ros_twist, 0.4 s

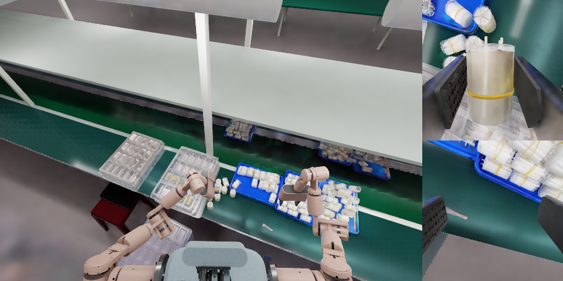R 417 -422 187, -1 -1 -100, -1 -100 1, 82. L 503 -2 187, 20 -37 -91, -97 3 -23, 38. Camera -53 -9 1343, 63 3 -77, 2 -100 -3

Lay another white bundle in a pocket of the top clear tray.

right_twist: {linear: {x: 0.000, y: 0.000, z: 0.000}, angular: {x: 0.00, y: 0.00, z: 0.00}}
right_gripper: {position: 0.082}
left_twist: {linear: {x: 0.095, y: 0.184, z: 0.045}, angular: {x: -0.23, y: 0.15, z: 1.38}}
left_gripper: {position: 0.028}
